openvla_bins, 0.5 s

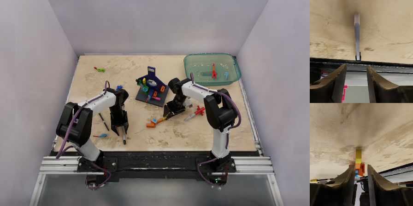R 69 77 1005, -23 64 73, 51 72 -47, 24. L -178 158 944, 6 70 71, 98 -18 10, 36. Camera 954, 0 -48 -87

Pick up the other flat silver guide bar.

128 128 128 128 128 128 70 129 138 138 129 128 129 80
